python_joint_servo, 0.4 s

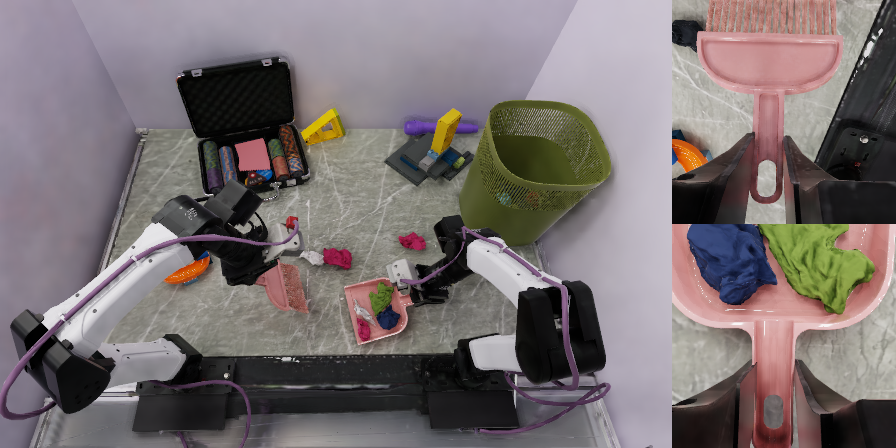R joints 11 75 37 -53 -35 -91, 164 -202 50, -12 57 -81, 98 20 0, 26. L joints -37 69 68 -71 14 36, 161 154 193, 9 -38 -92, -97 -25 1, 21. Camera -180 9 947, 52 -3 -85, -2 -100 3
right.servo_j([0.185, 1.315, 0.651, -0.929, -0.617, -1.596])
right.gripper.move(0.026)
left.servo_j([-0.648, 1.204, 1.192, -1.247, 0.250, 0.628])
left.gripper.move(0.021)

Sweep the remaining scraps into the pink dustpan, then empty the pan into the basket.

right.servo_j([0.028, 1.367, 0.729, -1.080, -0.767, -1.777])
right.gripper.move(0.000)
left.servo_j([-0.397, 1.376, 1.295, -1.285, 0.390, 1.041])
left.gripper.move(0.000)
